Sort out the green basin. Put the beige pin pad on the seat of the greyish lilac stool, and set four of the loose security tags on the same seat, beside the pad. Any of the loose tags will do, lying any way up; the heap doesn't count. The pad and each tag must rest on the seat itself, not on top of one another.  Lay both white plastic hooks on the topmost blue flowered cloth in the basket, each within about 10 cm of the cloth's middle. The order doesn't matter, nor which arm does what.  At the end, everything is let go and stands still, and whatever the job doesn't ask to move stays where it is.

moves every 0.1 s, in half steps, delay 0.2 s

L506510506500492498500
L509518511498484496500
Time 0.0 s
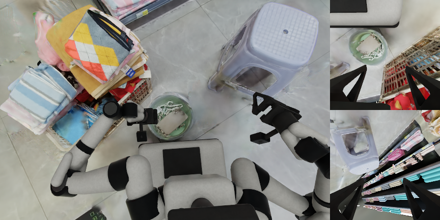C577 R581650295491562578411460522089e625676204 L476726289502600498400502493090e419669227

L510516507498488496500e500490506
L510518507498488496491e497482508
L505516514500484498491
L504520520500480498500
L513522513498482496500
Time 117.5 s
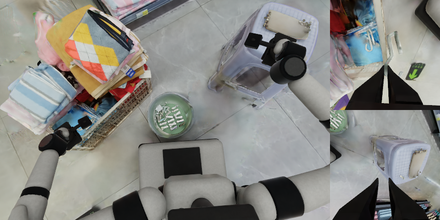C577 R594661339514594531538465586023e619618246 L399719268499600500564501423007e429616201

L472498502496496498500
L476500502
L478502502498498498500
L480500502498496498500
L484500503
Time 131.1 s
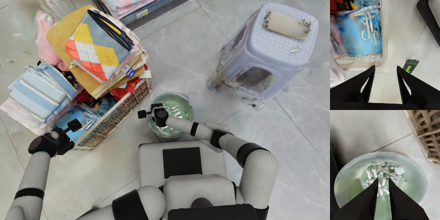C577 R487783305490600499483500599023e559699265 L393718261500600493571495430050e429616201

hold
R494526498
R490550495
R490556493500502502500
R488544499500502504500
R486532501499502508500
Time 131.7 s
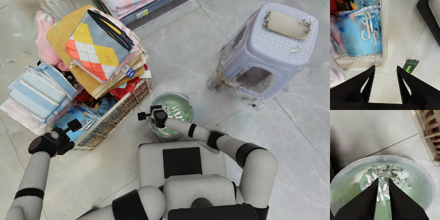C577 R486792303490599498483500599023e556701264 L393718261500600493571495430050e429616201

R490526503499502510500
R494524504499500512500
R498526502499500512500
R502520500500502506500
R506516500
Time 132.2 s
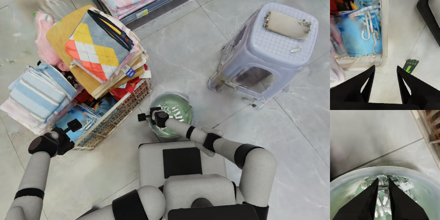C577 R482798303480598497482499598023e553703261 L393718261500600493571495430050e429616201

R504510502
R497502508
R497498508502500500495
R502498506500500500495
R504500504500500500492
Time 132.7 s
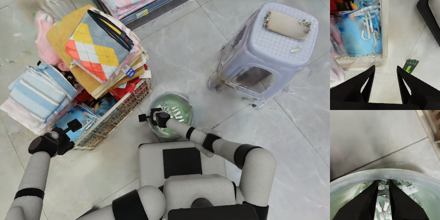C577 R483801303480598497483500599022e552704261 L393718261500600493571495430050e429616201

R502500506500500500492
R502500504500500500493
R504500502500500498495
R502500502500500498495
R500500502500500500495
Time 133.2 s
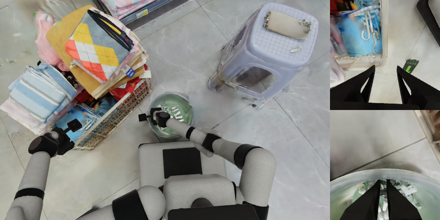C577 R483801303479598497483500599013e552703261 L393718261500600493571495430050e429616201

R500480500500500494506
R502460500503502488500
R500442502502506494500
R506438502500514500500
R524440500500524504500
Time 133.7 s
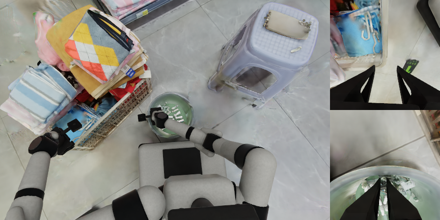C577 R482792303483599499487499599013e555704261 L393718261500600493571495430050e429616201

R529440494497530508500
R523452494499524508500
R517468493500518506500
R513488493498512504500
R506498494
